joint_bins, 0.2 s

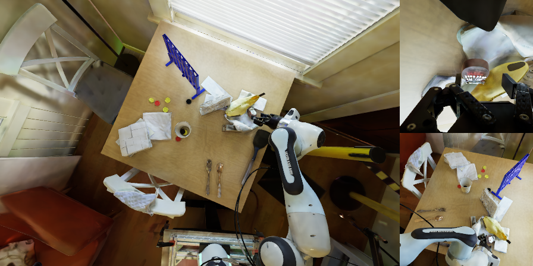R joints -43 68 35 -64 4 135 -47, 794 -190 62, 37 46 -81, -33 88 34, 66. Camera 618 122 962, 6 1 -100, 7 -100 0

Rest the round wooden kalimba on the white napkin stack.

131 134 127 131 127 131 128 192
